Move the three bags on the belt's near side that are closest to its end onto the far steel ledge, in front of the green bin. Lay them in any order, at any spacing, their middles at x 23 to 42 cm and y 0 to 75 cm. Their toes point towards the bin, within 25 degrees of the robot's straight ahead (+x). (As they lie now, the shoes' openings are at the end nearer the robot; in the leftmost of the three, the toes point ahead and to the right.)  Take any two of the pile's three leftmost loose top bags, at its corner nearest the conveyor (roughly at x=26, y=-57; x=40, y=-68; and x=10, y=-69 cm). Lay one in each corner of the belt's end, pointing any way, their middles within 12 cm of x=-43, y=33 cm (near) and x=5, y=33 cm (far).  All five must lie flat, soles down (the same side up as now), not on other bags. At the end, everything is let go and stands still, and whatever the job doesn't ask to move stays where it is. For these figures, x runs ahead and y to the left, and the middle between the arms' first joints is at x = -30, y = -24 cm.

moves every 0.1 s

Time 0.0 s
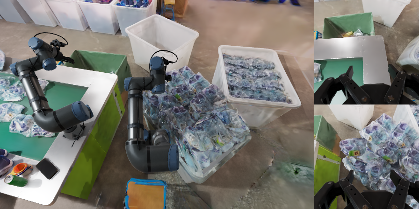C553 R505703455511587548597501475088 L325699498509586551597503478088

L493502498500500500467
L487504497500501500467
L469509492499503500468
L456513488498505501484
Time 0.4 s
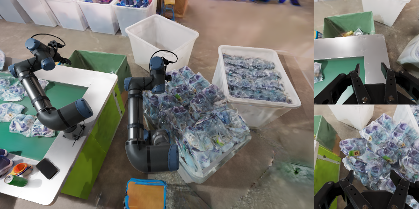C553 R505703455511587548597501475088 L318701496510586550597503476056

L438518483496507501500
L431521481496508502500
L425522480495510502500
L425521480495511503500
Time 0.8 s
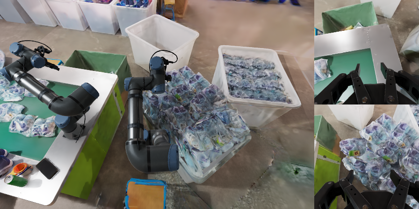C553 R505703455511587548597501475088 L294708489513589544594504465055

L426521480494513503500
L425522479494514503500
L425522479493515503500
L424522479493515504500
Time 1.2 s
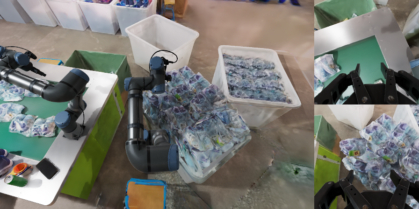C553 R505703455511587548597501475088 L267716482516593534586504449055

L425522480493516505500
L425522480493516505500
L425521480493517506500
L424521479494517506500
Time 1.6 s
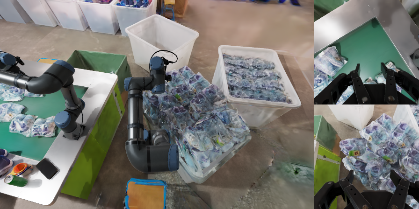C553 R505703455511587548597501475088 L240724474516596522573504432055

L424522479494518506500
L424522479494517506500
L424522479494517507500
L424522479495517507500
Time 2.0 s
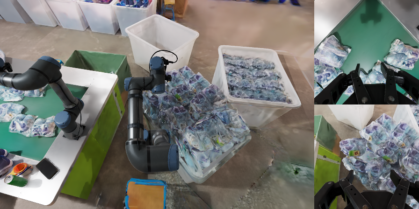C553 R505703455511587548597501475088 L213732467512599512556503418055

L424522479496517507500
L424522480496516507500
L424522480497515507500
L424522480497515507500
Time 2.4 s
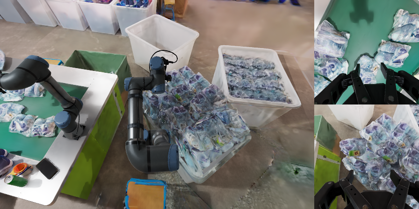C553 R505703455511587548597501475088 L186740459505600506538503408055

L425526480497514506500
L426529480497514506500
L431539482498512506500
L435545483499512505500
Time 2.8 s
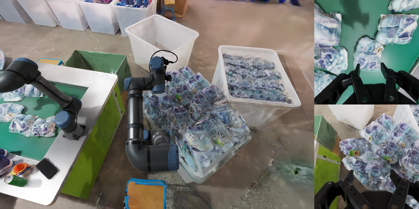C553 R505703455511587548597501475088 L160752452498600502522503403055

L448553487499509504500
L457556490499508504500
L475552494499505503500
L484546496499504502500
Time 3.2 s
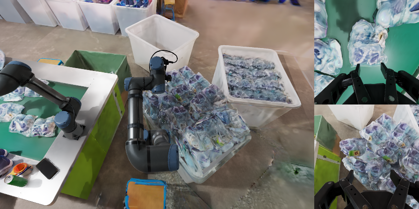C553 R505703455511587548597501475088 L146771449494600501513502401055

L494531499
L496522499
L499510500
L500505500
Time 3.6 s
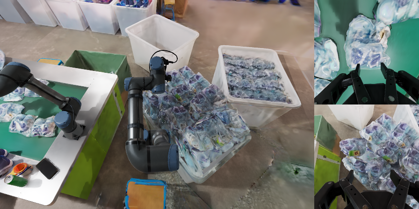C553 R505703455511587548597501475088 L145778449493600501512502401055

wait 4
L500504501
L501508502500500499500
L502511502
L503512503500500498500
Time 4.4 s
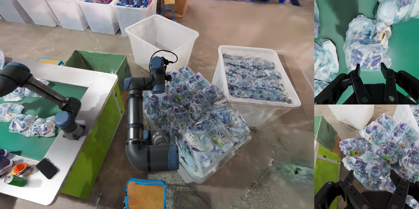C553 R505703455511587548597501475088 L145780449494600501512502401055

L503511503
L503512504
L502511503500499499500
L502512504
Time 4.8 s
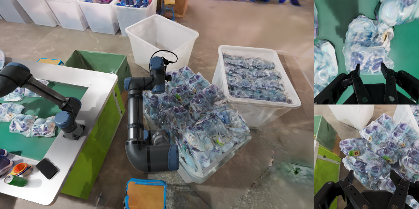C553 R505703455511587548597501475088 L146784450496600501512501401055

L502511503500500498500
L503510504
L503511503
L502511504500500499500
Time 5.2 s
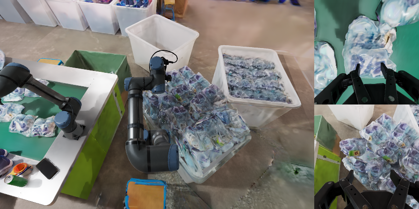C553 R505703455511587548597501475088 L147788451497600501512501401055

L502512503
L503512503500499498500
L502510503
L503511504
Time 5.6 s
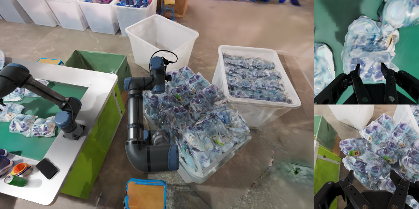C553 R505703455511587548597501475088 L148792452499600501513501401055

L502511504500500499500
L503512504
L502510503500500498500
L501509502
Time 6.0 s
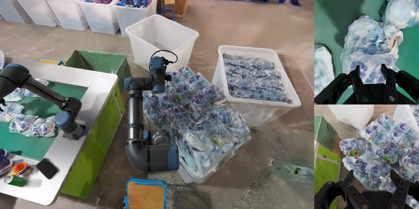C553 R505703455511587548597501475088 L149796453500600501513501401055

L501510501
L500511501
L500512501
L500512501
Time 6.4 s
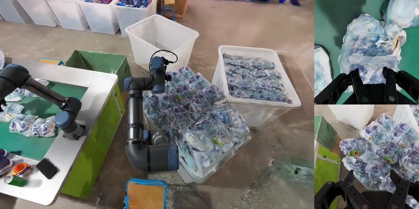C553 R505703455511587548597501475088 L149799453500600501513501401055

L500512501
L501512501
L501512501
L501512501
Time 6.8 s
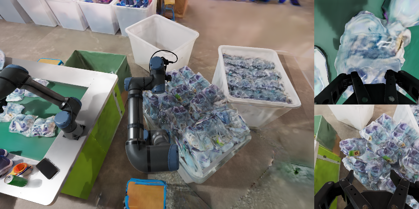C553 R505703455511587548597501475088 L149803453500600501513501401055

L500509501
L500506501500500500460
L500503501500500500460
L500502501500500500460
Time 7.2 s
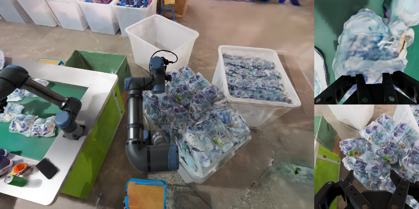C553 R505703455511587548597501475088 L148805453500600501513501401032

L501502501500500500462
L501501501500500500475
L501501501500500500475
L501501500500500500475
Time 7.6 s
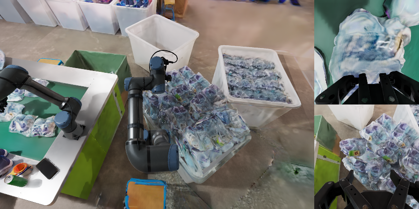C553 R505703455511587548597501475088 L149805453500600501513500401026

hold
L501494500
L501487500
L501468501
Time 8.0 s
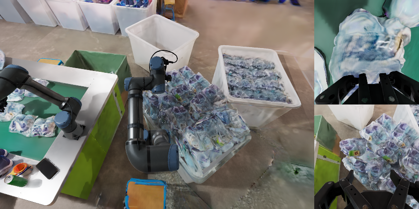C553 R505703455511587548597501475088 L149803453501600500513500401026

L498452501
L504437512
L511433521500498500490
L522438539500494500490
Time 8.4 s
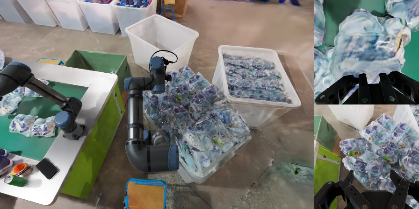C553 R505703455511587548597501475088 L152783458501600500515500401026

L527448548500491501490
L534464560500487501490
L535472563500485501490
L537483566500483500490
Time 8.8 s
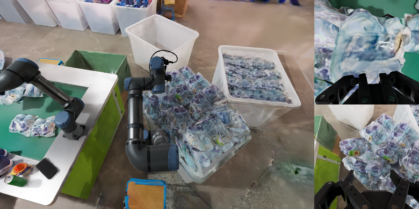C553 R505703455511587548597501475088 L164771479501600500531500405026

L537488566500482500490
L538494567500480500490
L539495567500479501490
L539497567500478501490
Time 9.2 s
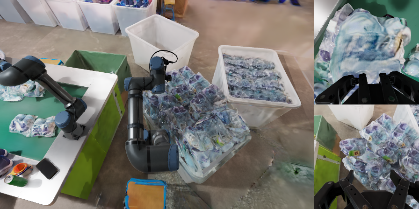C553 R505703455511587548597501475088 L178769503501600500553500415026

L538499567500478500490
L537500567500478500490
L538500567500478500490
L539500567500478500490
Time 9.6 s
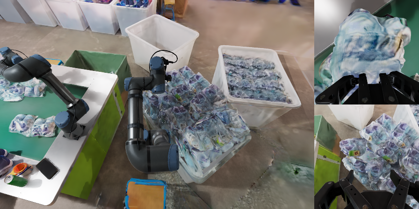C553 R505703455511587548597501475088 L192769527500600500574500433026

L539499567500478500490
L539501567500480500490
L539502567500481500490
L538509567500482500490
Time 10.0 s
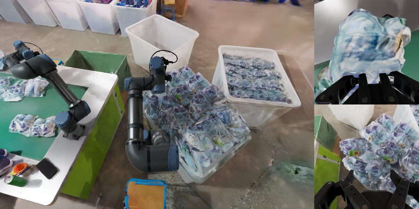C553 R505703455511587548597501475088 L206770551501600500589500454026

L537513566500483500490
L535527561500486500490
L533535557500488500490
L524546542500492500490
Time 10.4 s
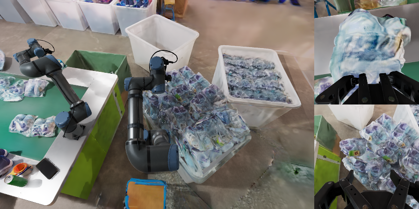C553 R505703455511587548597501475088 L218780573501600500596499470026

L516548530500496500490
L507544513
L504538507
L501525501
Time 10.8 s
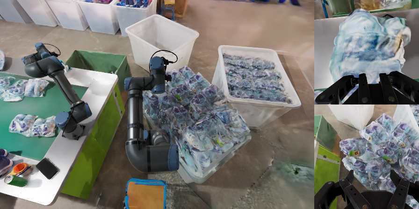C553 R505703455511587548597501475088 L221795578501600500596499472026

L500517501
L500507500500500500530
L500505501500500500530
L500502500500500501530
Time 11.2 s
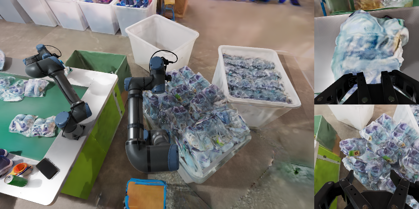C553 R505703455511587548597501475088 L221798579501600500596499472040

L500501500500500501521
L500500500500500500509
L500498501
L500498501
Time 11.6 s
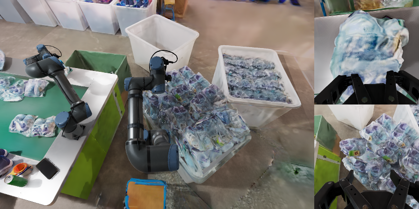C553 R505703455511587548597501475088 L222798579501600500596499472056

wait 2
L499493500
L499486500
L499468497
L499455495
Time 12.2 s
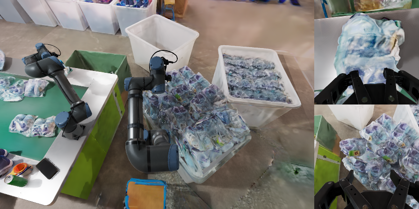C553 R505703455511587548597501475088 L221792578501600500596499472056

L496449476
L494453459500498500500
L491466437
L490476430500497500500
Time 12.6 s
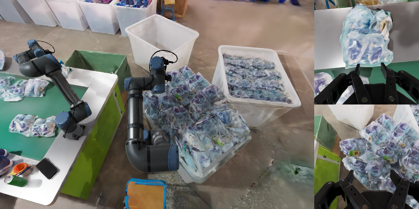C553 R505703455511587548597501475088 L219777562501600500597499474056

L488488423500497501500
L488492422500496501500
L489497422500496500500
L489498422501496500500
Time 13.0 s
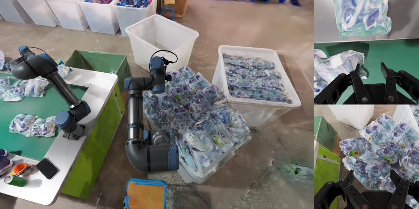C553 R505703455511587548597501475088 L215775534500600500598500479056

L489500422501495500500
L489500422500495500500
L489500423500495500500
L489499422500495500500
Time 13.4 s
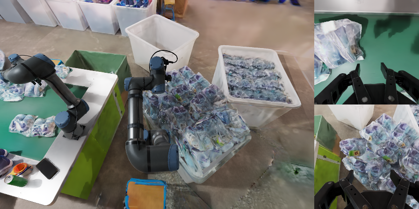C553 R505703455511587548597501475088 L211775506500600500599500485056

L489499422500495500500
L489499422500495500500
L489500422500495500500
L489501422500495500500
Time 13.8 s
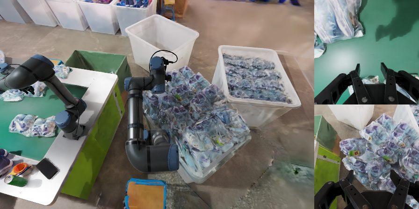C553 R505703455511587548597501475088 L207775478501600500600499491056

L489500422500495500500
L489500422500495500500
L489501422500495500500
L489502422500495500500
